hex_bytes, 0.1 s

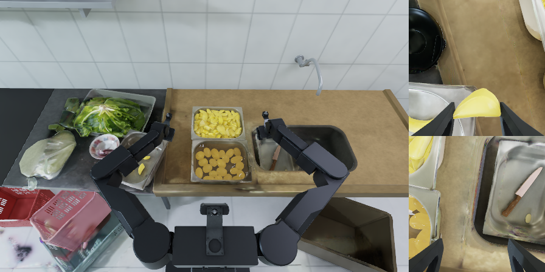R 337 980 666, -5 96 26, 99 1 16, 64. L -190 1004 679, 10 92 37, 96 1 -27, 45. Camera 1352, 1 83 56, 100 -1 0

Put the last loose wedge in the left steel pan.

8008008008008008005B07357077DA7E6800839910
